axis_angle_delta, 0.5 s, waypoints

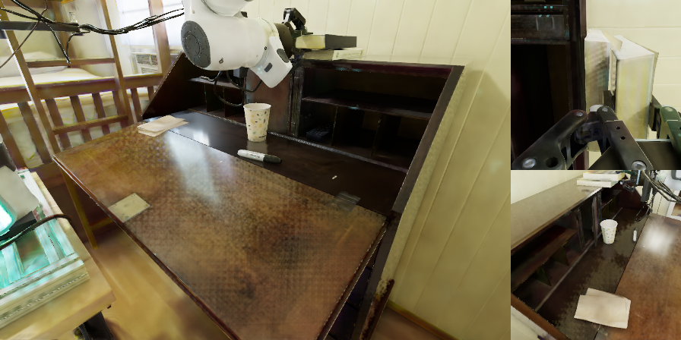R 670 -276 289, 100 1 -1, 1 -1 100, 30. Camera 60 -665 299, 65 60 -47, 68 -73 0

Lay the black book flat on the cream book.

position: -0.2 0.0 0.2; rotation: -0.70 -0.32 0.64 0.4; gripper: 0.0
